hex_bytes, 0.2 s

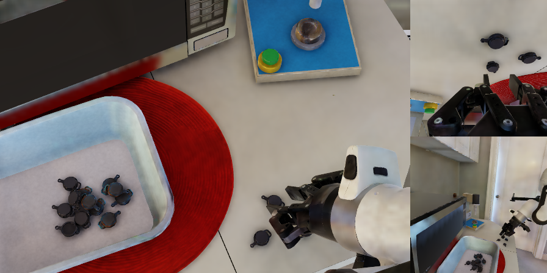R 116 910 374, -43 79 44, -72 -1 -69, 37. Camera 954, 0 88 47, 100 0 0

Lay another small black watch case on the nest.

8048037FF800800800934
